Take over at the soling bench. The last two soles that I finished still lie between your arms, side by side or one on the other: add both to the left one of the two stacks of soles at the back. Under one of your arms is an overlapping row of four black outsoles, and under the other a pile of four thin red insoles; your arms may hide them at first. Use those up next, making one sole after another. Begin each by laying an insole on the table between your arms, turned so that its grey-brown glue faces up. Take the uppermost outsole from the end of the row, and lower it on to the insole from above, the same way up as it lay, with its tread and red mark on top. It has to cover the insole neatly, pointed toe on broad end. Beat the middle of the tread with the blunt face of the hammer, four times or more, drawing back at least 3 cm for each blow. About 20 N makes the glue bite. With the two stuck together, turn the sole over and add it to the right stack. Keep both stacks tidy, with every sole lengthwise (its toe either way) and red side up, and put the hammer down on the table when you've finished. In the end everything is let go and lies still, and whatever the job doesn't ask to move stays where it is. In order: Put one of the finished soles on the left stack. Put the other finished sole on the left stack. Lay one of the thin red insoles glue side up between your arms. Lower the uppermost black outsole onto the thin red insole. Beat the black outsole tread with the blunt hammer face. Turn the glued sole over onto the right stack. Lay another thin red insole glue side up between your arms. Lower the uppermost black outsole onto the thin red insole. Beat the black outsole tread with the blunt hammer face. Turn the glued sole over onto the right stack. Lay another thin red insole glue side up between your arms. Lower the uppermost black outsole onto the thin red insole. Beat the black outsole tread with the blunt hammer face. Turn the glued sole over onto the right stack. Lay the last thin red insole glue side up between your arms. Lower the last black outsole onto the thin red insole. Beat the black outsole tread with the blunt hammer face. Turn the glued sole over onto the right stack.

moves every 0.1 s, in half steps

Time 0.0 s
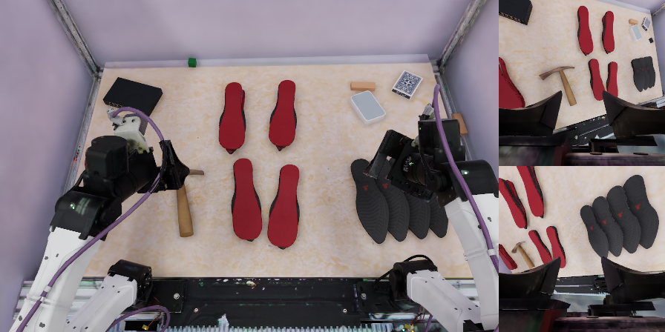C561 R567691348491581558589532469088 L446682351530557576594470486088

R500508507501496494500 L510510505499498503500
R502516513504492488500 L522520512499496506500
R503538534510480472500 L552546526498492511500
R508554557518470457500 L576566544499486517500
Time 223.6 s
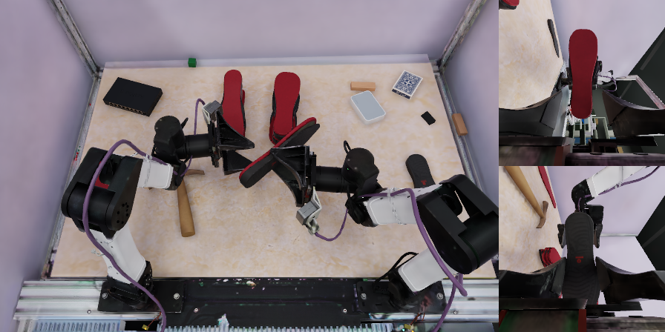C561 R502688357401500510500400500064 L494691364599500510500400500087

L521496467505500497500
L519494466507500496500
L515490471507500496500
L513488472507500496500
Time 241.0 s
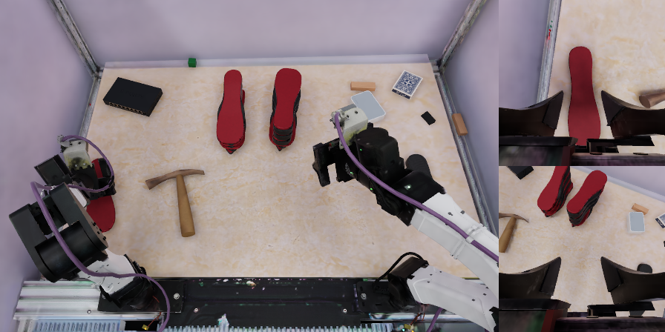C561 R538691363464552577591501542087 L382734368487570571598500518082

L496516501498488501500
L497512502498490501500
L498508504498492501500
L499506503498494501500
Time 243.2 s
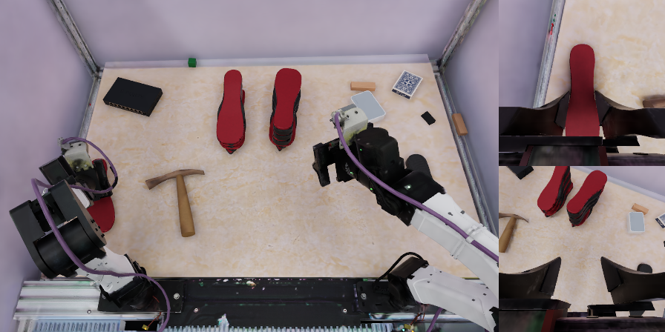C561 R538691363464552577591501542087 L382736367483571568597500523056

L502412503
R497500499499500506500 L512386507505502497490
R494500499496502512500 L524378508505504492490
R487500499490502533500 L569404496503506475490
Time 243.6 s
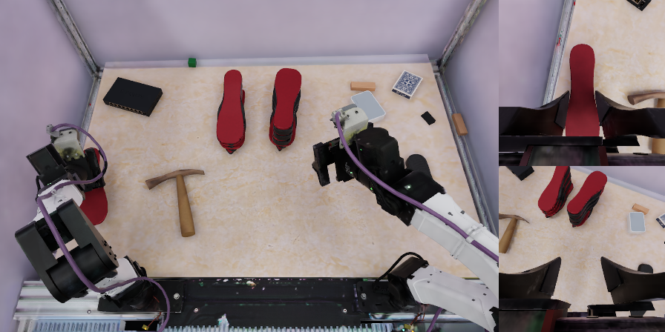C561 R537691364463552577591503541087 L382720368483569571597501523056

R483500499482504550500 L610428486502508458490
R479500497478506565500 L649450477502508441490
R470506491473504575500 L667454475503508431490
R461508485471502581500 L677456475504506426490
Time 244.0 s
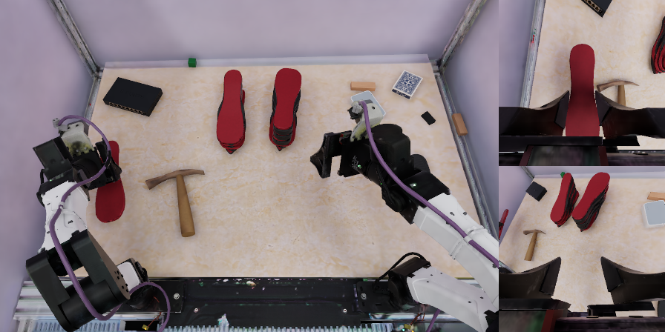C561 R536690365454546576588532534087 L401711367502568573596479517056

R459504484471500583500 L682462472502506422490
R457496485472500585500 L685470468500506419490
R458490487473500587500 L683472467497506418490
R459486488474502588500 L678468470497504418490
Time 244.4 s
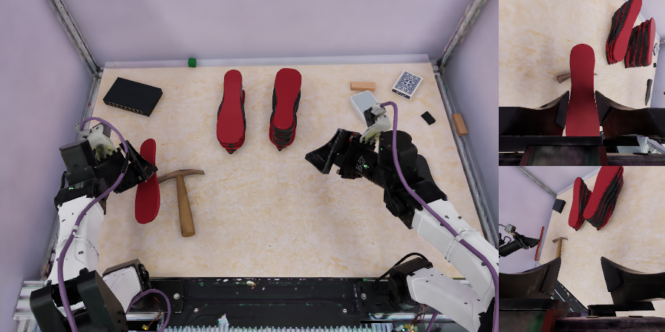C561 R532691364442538573573563526087 L424707364525562574587452511056

R460486490474502588500 L676460476500504419490
R462486493473502587500 L670452482504502421490
R466484496475502586500 L667446489506500422490
R469478496477504586500 L663440494508498421490
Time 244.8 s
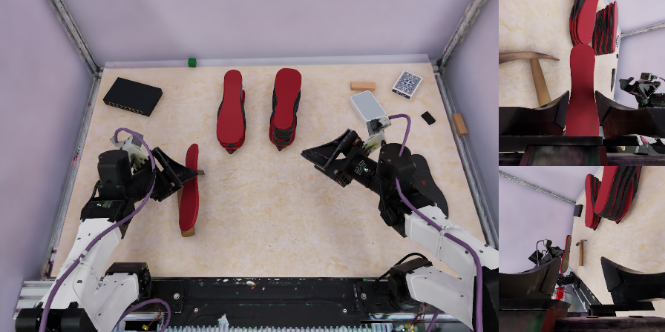C561 R527693364433521571540591510087 L456704357554549569562422506056

R471472495479504585500 L656434501509494422490
R461468495484504575500 L650428510509488422490
R453462494489504564500 L647420517511486421490
R443462494498504544500 L639414519514484422490
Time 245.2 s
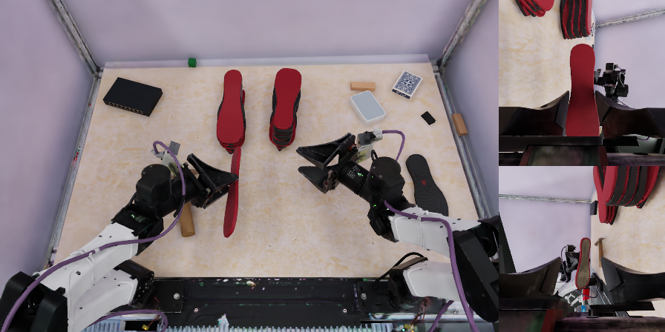C561 R519692363429507570509600499087 L483702352570532564537407506056

R447468499500506529500 L631412522515482421490
R463478502501508516500 L595406524518480429490
R476484506501508509500 L565396527521480436490
R490486514502510506500 L525400527521482451490
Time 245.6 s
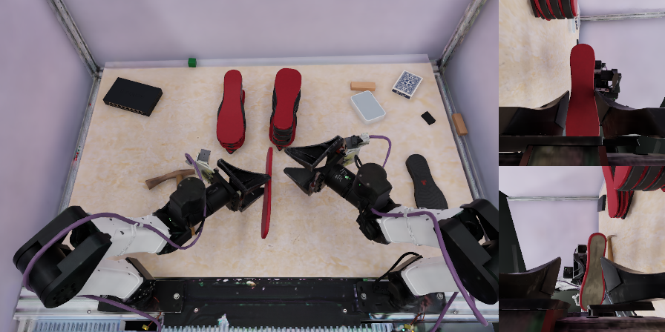C561 R513690362429502570501600498087 L500700351574516565515401507056

R496488512503508505500 L504414524518484462490
R498494508502506503500 L498434518514488474490
R499496506 L498452511510492482490
R499496503 L500466507506494487490
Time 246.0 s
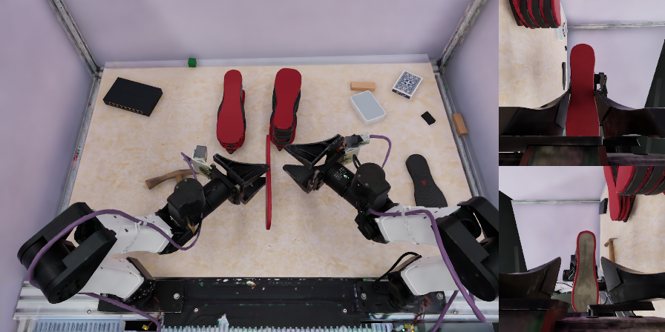C561 R513689363431500572500600499087 L500694354572506570506400503056

R498496501 L500472507505496490490
L501476504505496492490
L501482504504498495490
L501488504
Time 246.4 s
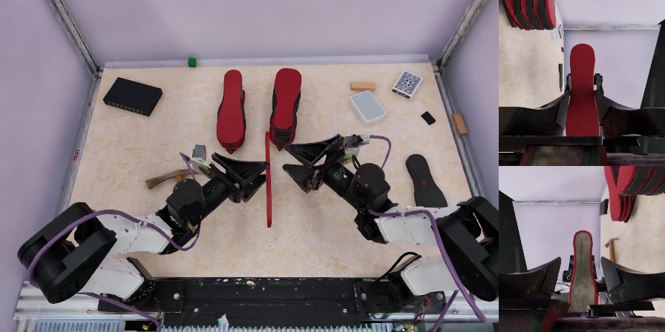C561 R512689363431500572499600499087 L500691354570503571502400501056

L501492502
L501494502
L501494502
L501494502
L501494502
L501496502
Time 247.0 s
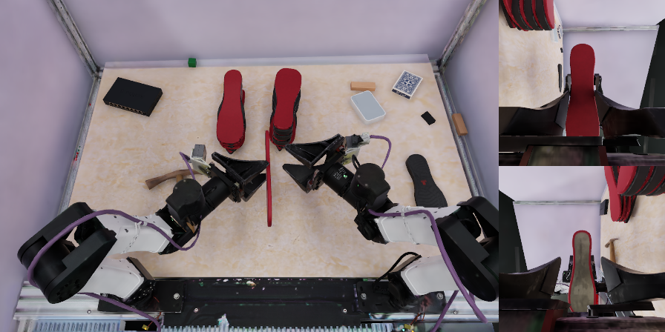C561 R512689363431500573499600499087 L500691354570502571502400501056

hold
hold
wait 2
R486502500500500500492
R472502501500500500492
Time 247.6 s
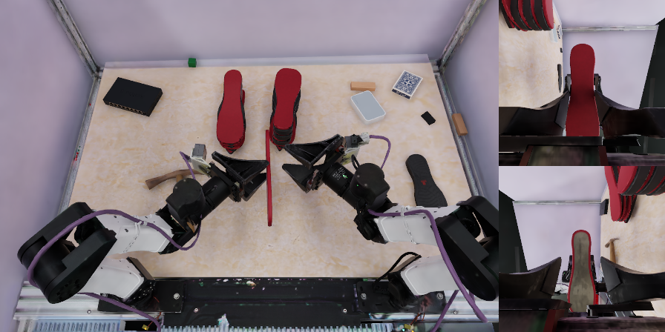C561 R511689363431500572499600499083 L500690355570502571501400501056

R475502502500500500494
R479498504
R485496507
R483496506
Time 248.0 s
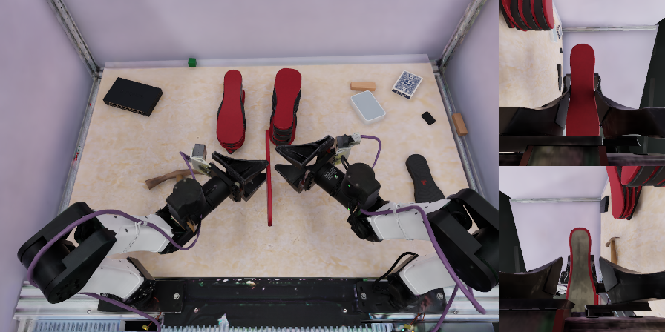C561 R507689363430500572499600499080 L500690355570502571501400501056

R482498505
R489498505
R489496505
R489498505
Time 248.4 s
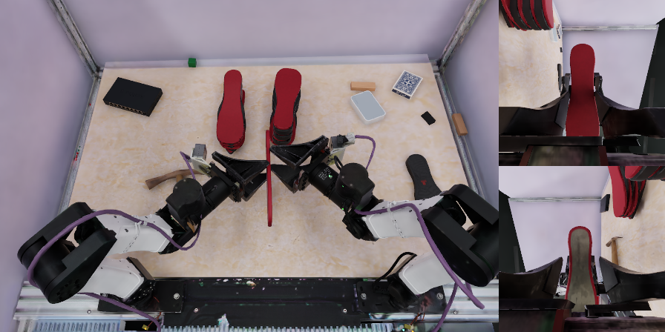C561 R504689363430500572499600499080 L500690354571502571502400501056

R491498504
R495500503
R498498504
R501498504
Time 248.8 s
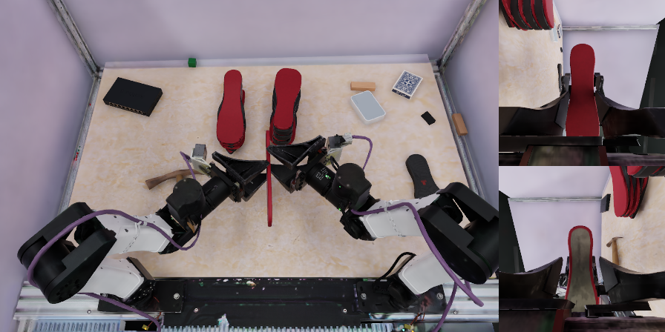C561 R503689363430500572499600499080 L500691354571502571502400501056

hold
hold
hold
R501502502502502499460
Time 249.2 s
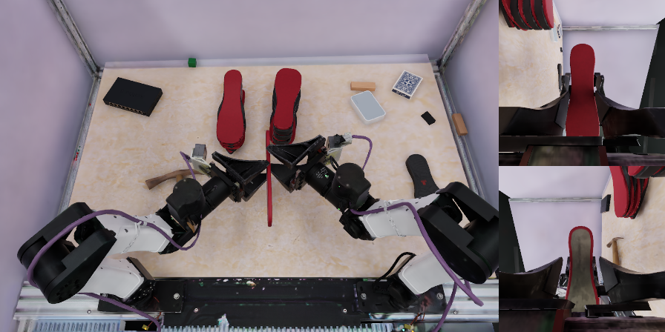C561 R503689364431500572499600499074 L500690354571502571502400501056

R501502502502502499460
R500502500502502499461
R502500499502500499480
R502500499502500499481
